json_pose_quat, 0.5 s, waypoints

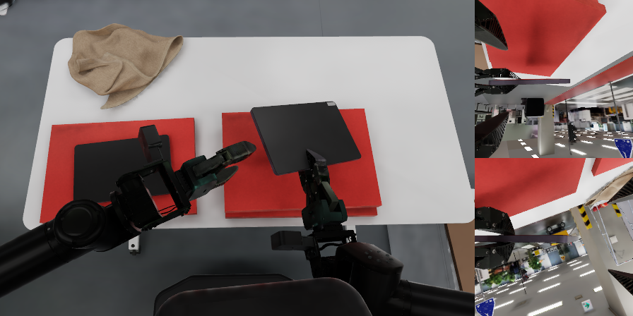R 397 -164 172, 99 11 -10, 14 -35 93, 10. L 379 -37 220, 44 -82 -37, 14 -35 93, 95. Camera 147 15 884, 33 -3 -95, -3 -100 2
{"right": {"position": [0.397, -0.164, 0.172], "rotation": [0.345, 0.588, 0.453, 0.574], "gripper": 0.010}, "left": {"position": [0.379, -0.037, 0.220], "rotation": [0.541, 0.807, 0.183, 0.148], "gripper": 0.095}}

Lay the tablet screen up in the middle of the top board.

{"right": {"gripper": 0.000}, "left": {"position": [0.406, -0.083, 0.200], "rotation": [0.542, 0.812, 0.171, 0.133], "gripper": 0.020}}
